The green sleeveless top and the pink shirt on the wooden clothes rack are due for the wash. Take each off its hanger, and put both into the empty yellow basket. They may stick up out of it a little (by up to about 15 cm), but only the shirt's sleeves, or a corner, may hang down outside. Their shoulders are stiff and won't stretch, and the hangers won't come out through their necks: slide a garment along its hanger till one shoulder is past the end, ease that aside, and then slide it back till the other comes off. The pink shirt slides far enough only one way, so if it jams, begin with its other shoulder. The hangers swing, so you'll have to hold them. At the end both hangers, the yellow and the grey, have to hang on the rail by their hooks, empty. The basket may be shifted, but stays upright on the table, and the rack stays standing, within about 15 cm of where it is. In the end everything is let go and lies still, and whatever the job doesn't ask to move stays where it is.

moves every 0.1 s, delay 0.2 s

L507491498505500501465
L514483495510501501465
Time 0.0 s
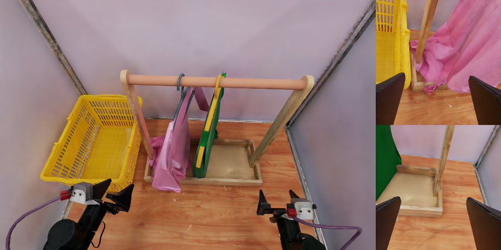C555 R571659298503502600599487497089 L443655304526505596593473476085

L523471492517501502474
L524458491523500502500
L521448492528496502500
L517443494530493500500
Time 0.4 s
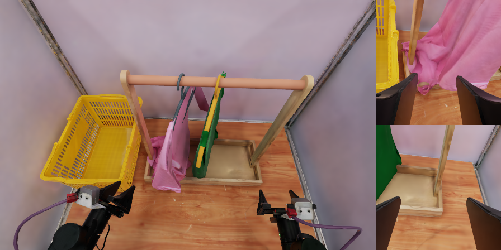C555 R571659298503502600599487497089 L454651300535496594591479465055

L515442495530491499500
L515443495529490499500
L516443494529490498500
L516442491529490498500
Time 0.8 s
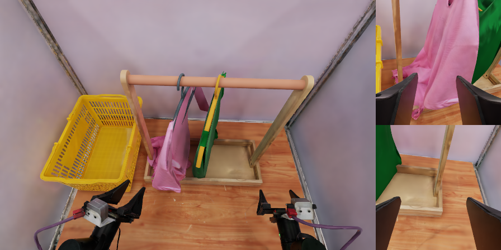C555 R571659298503502600599487497089 L463639298535473590592490461055

L515441489529491496500
L515441487529491495500
L504453489523493495500
L494463491516495494500
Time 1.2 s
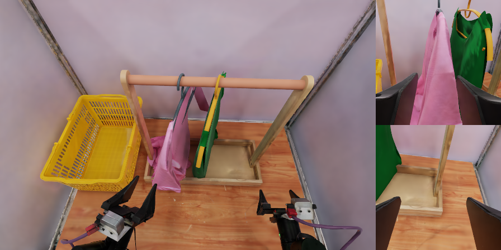C555 R571659298503502600599487497089 L472628296533456583593500463055

L485471492510496494500
L485474492508499493500
L491481494505500495500
L496487495504500497500
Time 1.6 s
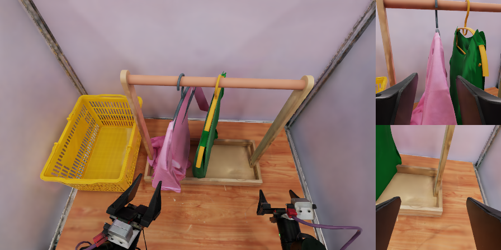C555 R571659298503502600599487497089 L472623295527446580595502468055

L499490496503501499500
L500491497
L501493498
L502494498
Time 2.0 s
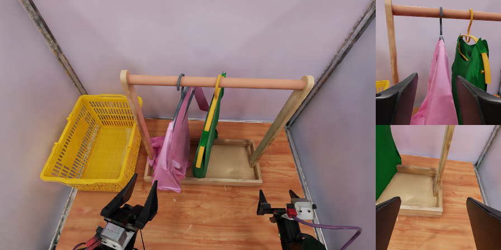C555 R571659298503502600599487497089 L471621295526444579595501469055

L502497499
L502500499
L503502500
L502502500
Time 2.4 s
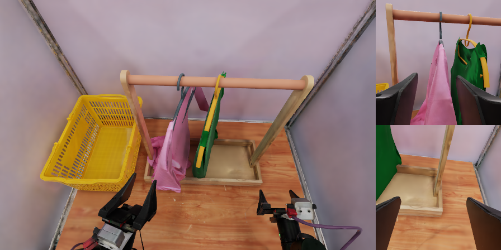C555 R571659298503502600599487497089 L471619294526443578595500468055

L502503501
L502502501
L501502501
hold
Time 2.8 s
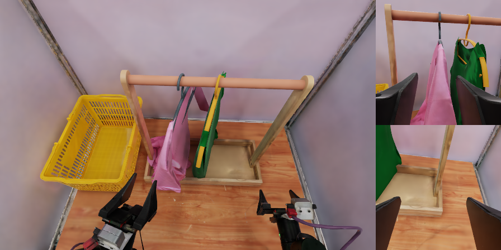C555 R571659298503502600599487497089 L472620294527443578595501468055

hold
hold
hold
L503500509494500501500
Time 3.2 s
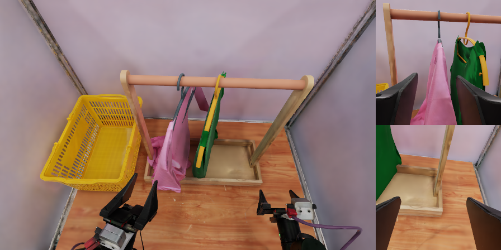C555 R571659298503502600599487497089 L472620294527444578595502468055

L506500519489500502500
L511501531482499504500
L514506541477499506500
L520515546472500510500
L524525549469501512500
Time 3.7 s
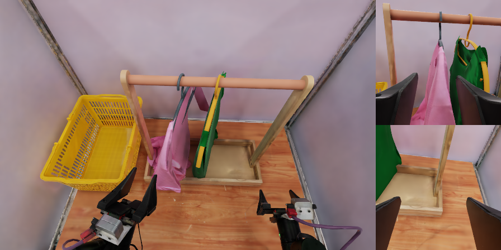C555 R571659298503502600599487497089 L472614299527450582595498468055

L525529549468502513500
L524529548468502512500
L518529533475502509500
L514528530478502507500
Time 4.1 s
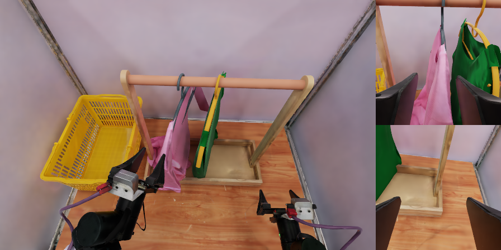C555 R571659298503502600599487497089 L480615317530479593595500469055

L511524528481501506500
L506513525486500503500
L506511526488499502500
L505514522489499502500
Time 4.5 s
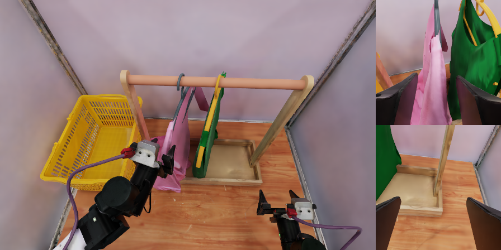C555 R571659298503502600599487497089 L484619324532496595595502468055

L504508523491499501500
L502505518494498500500
L500505515495498500500
L500503513496498500500
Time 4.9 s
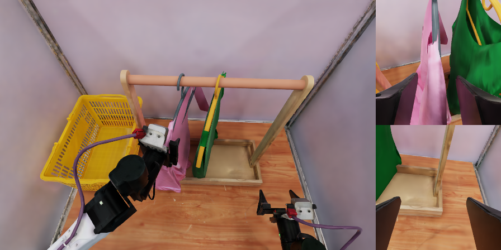C555 R571659298503502600599487497089 L487623330533507594594502466055

L499499515497497499500
L498499515498497499500
L498500515498497499500
L498500514498497499500
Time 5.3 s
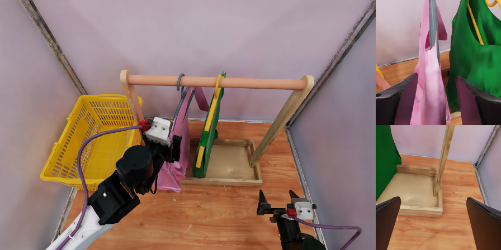C555 R571659298503502600599487497089 L488624333534512593594502466055

L498498514498497499500
L498498512499497499500
L496498509500497498460
L495499507500496498460
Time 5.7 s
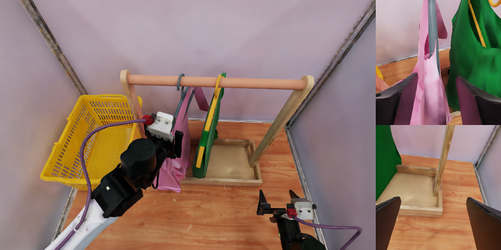C555 R571659298503502600599487497089 L489624335534515593594502465049

L495497507501496498460
L495497506501496498479
L495497507501496498479
L495497506501496498479
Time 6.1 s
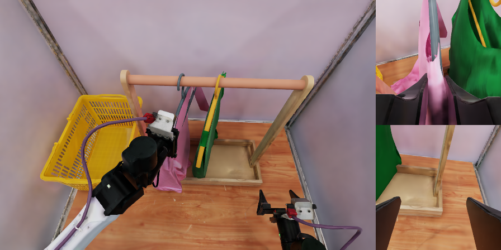C555 R571659298503502600599487497089 L489625336534515593594502465022

L495497506501497498490
L497497504502498499490
L498497503
L498497502
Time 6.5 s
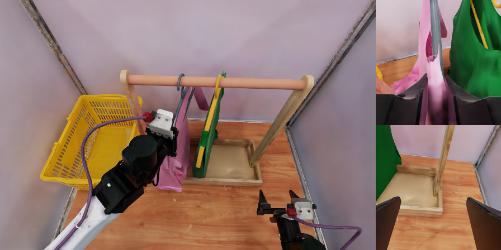C555 R571659298503502600599487497089 L489625337533515593594501466022

L498497502
L498497502
L499497501
L500498501
L501499500
L502500499
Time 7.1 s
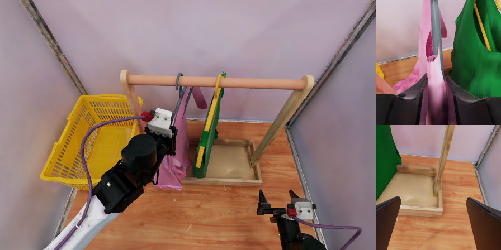C555 R571659298503502600599487497089 L488624337532514594595500468022

L502501499
L501500498
L501499498
L501499498
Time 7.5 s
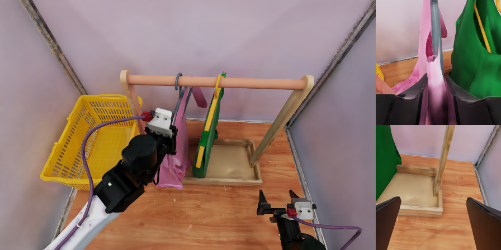C555 R571659298503502600599487497089 L488624338531514594595500468022

L501499498
L501499498
L501499498
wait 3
L497499492
L494499484
L490500475502500499490
L488499466
L488497463504500498490
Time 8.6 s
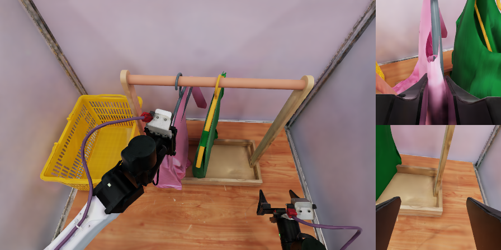C555 R571659298503502600599487497089 L487625336532514594595501468022

L488496466504499499490
L490499471504499499490
L491500476504498499490
L494501483503498499490
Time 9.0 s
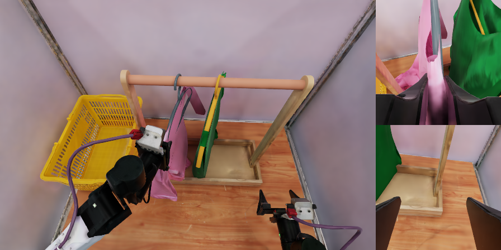C555 R571659298503502600599487497089 L483624323534510594594501466022

L495502486504498498490
L496503489504498498490
L496504490505499497490
L497501492504499498490
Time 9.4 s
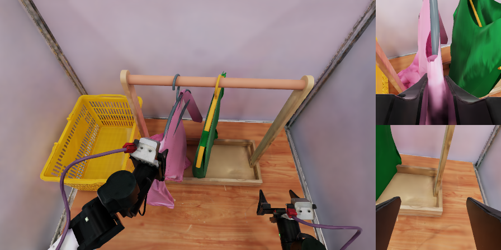C555 R571659298503502600599487497089 L481626319533508594594502467022

L498502494504499498490
L500502494505499497490
L500505494505499497490
L500506493505499497490
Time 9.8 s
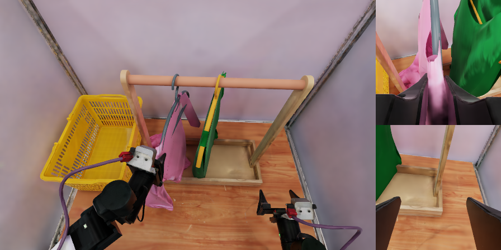C555 R571659298503502600599487497089 L480627317533504594594501467021

L500503496504499498490
L501501498503500499490
hold
L502499499
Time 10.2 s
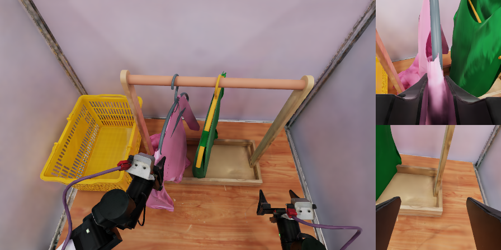C555 R571659298503502600599487497089 L479628315533500595595501467021

hold
hold
L502501499
L502501499
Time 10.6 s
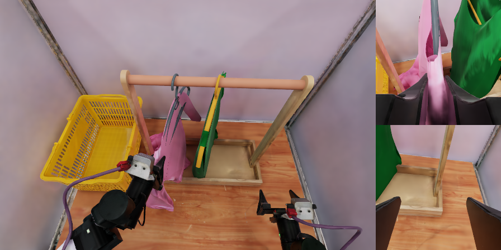C555 R571659298503502600599487497089 L479628315532498595595501468021

hold
hold
hold
hold
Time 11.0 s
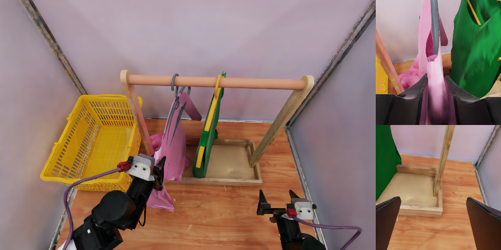C555 R571659298503502600599487497089 L480628315532498595595501468021

hold
L500507502503500499490
L501513503507500498490
L501519505512500497490
L502522507514500497490
L504522511516500497490
L505522514516500497490
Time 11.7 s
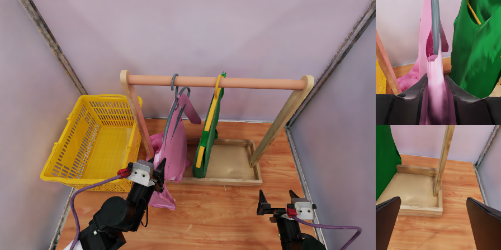C555 R571659298503502600599487497089 L479633315532488594595500468021

L506521516517501498490
L506522518517501498490
L506520518516501499490
L506517516514501499490
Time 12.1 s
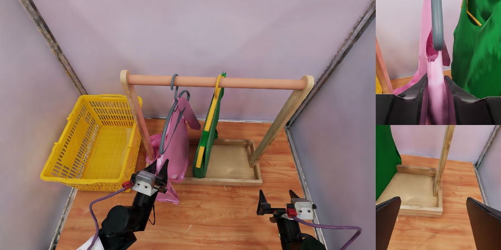C555 R571659298503502600599487497089 L481640319530472591595500469021

L505514514511501500490
L504509510507501500490
L504508508506501501490
L503508508505501501490
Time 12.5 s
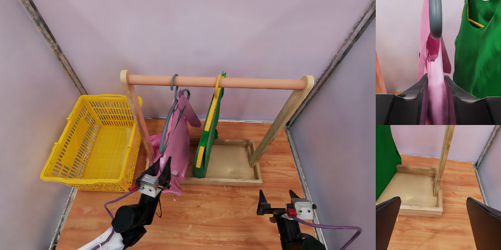C555 R571659298503502600599487497089 L482644323528460587595501469021

L503509509506502501490
L503509510506502501490
L504511510506502502490
L505512510505501503490
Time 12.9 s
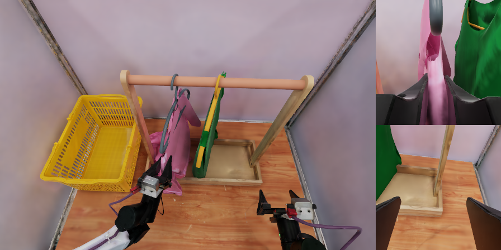C555 R571659298503502600599487497089 L482645324527453584595499469021

L505513509502501504490
L505513507500501506490
L505513507499502507490
L505513507498502507490
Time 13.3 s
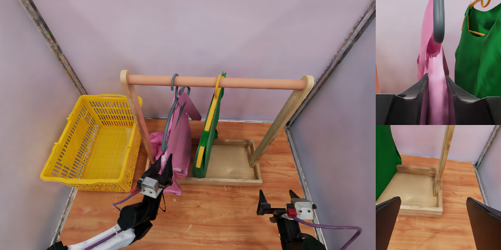C555 R571659298503502600599487497089 L482645325525449582595498470021

L505513507498502506490
L505513506498502506490
L506513506498502506490
L507513505498502506490
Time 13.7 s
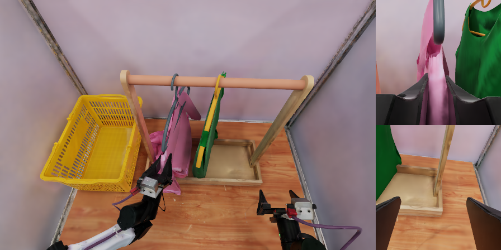C555 R571659298503502600599487497089 L481645326526449582595500469021

L507512504497501505490
L505512502496500504490
L504511502496500504490
L502511503496499503490
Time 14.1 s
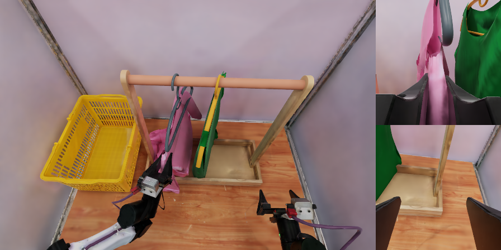C555 R571659298503502600599487497089 L482645326528448580595502468021

L502511504496499503490
L502510503496499503490
L501509503497499502490
L501509503497499502490
L501508503497499502490
L501508503497499502490
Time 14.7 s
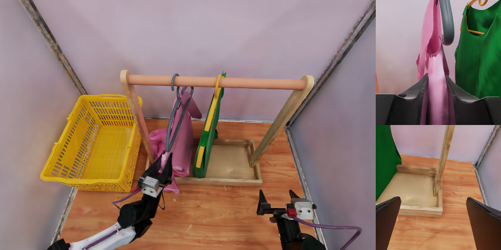C555 R571659298503502600599487497089 L482645326528448581595502468021

L501507502497499502490
L501507502
L501506502
L501505501
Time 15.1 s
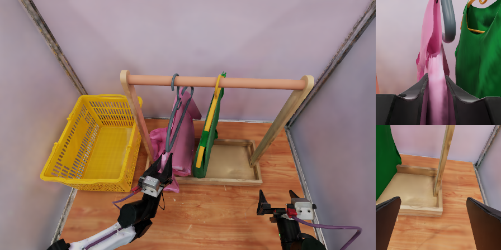C555 R571659298503502600599487497089 L482646326528449581595503468021

L501504501
L501503501
L501502500
hold
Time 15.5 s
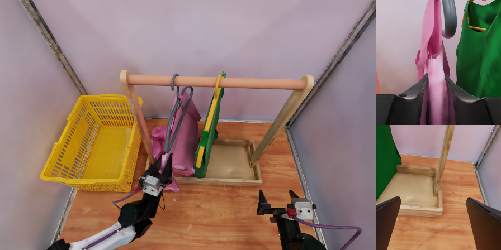C555 R571659298503502600599487497089 L482647327528450582595503469021

hold
hold
hold
hold
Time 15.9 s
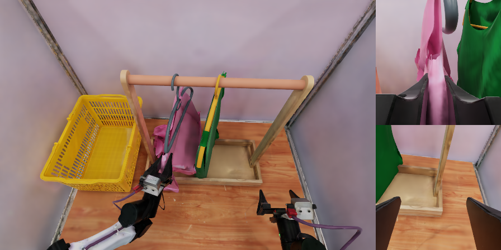C555 R571659298503502600599487497089 L482647327528451583595503469021

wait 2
L502501504499501500490
L504502509497501501490
L505504516495501501490
L507505520493501502490
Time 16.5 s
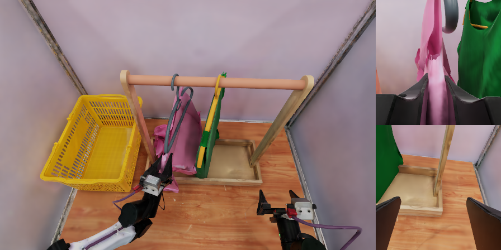C555 R571659298503502600599487497089 L482647327528451583595503469021

L507505520493502501490
L506506518492502502490
L505505515491502501490
L506504514491502501490
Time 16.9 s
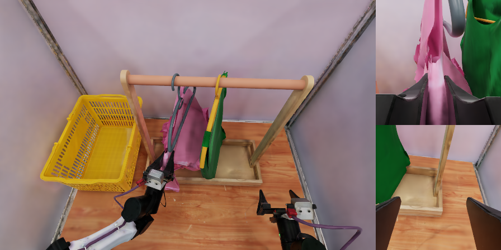C555 R571659298503502600599487497089 L484649332529458586595504470021

L505503511493502501490
L504505511492502502490
L502508512490501503490
L502509513489501503490
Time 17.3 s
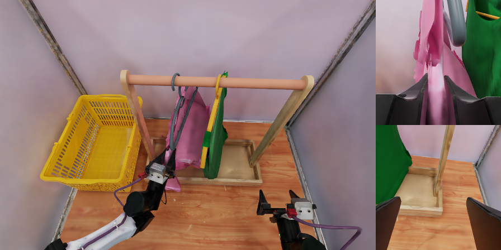C555 R571659298503502600599487497089 L485649333530463588595502468021

L502510511491501503490
L501511509493501502490
L500511508494501502490
L500511508495501502490
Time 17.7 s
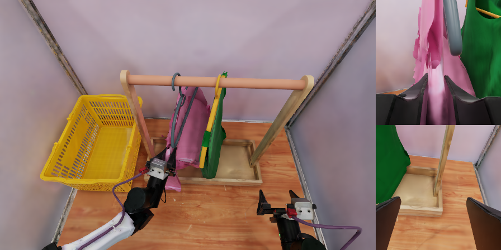C555 R571659298503502600599487497089 L486649334531467589595502468021

L500510508495501502490
L501510508496501501490
L501510508496501501490
L501510508496501501490
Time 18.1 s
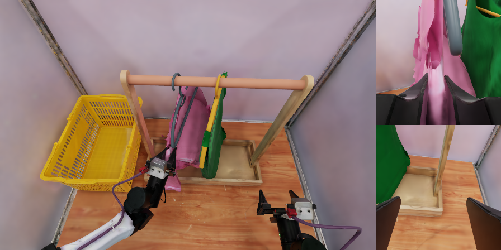C555 R571659298503502600599487497089 L486649334531468589595502468021

L499508510498501501490
L497505513500501501490
L495502516503501500490
L494499519506500499490
L495497520508501498490
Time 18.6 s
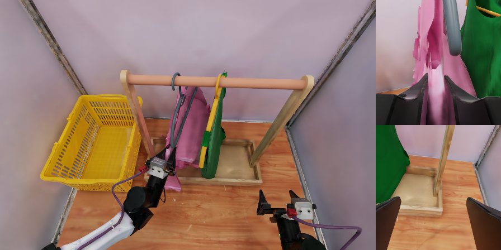C555 R571659298503502600599487497089 L485649336531467589595502468021

L496495519509501498490
L497495517508501498490
L497493515508501498490
L497493515508501498490
